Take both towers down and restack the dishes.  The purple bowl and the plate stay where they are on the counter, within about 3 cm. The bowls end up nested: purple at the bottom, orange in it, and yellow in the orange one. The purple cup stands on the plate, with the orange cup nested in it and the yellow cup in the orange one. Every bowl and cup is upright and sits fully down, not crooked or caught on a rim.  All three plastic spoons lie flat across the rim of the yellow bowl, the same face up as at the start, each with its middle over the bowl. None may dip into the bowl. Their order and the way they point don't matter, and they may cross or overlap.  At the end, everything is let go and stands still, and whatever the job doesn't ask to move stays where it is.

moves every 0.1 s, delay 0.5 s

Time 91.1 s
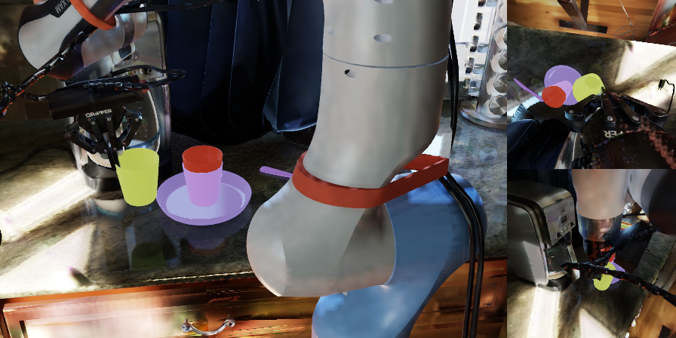C529 R441624475513599506404514476003e515513396

R530484523495497501497
R538492529495497501497
R545498534495498501497
R546505534495498502497
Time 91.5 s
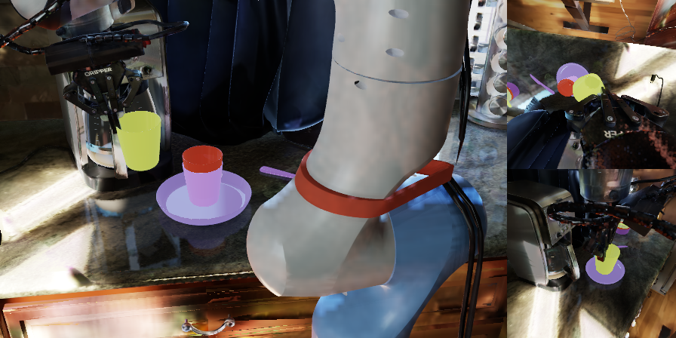C529 R444608476513599507404515476003e517511389

R543510533495497502497
R527518522496496502497
R512525514496496502497
R500522506497496502497
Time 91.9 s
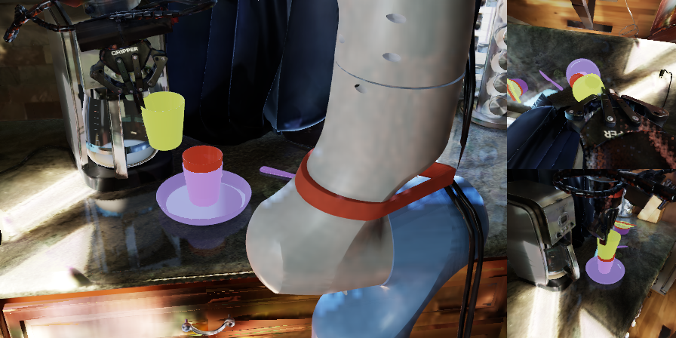C529 R454604484514599507404515477003e519511388

R495516503498496502497
R495510504498496502497
R496506504498497502497
R496505504498497501497
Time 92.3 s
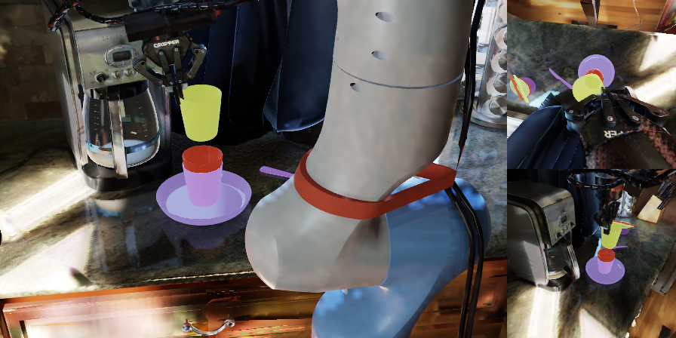C529 R468605493514599505404515477003e521511390

R496505504498497501497
R496504504499497502497
R496503504
R497501502
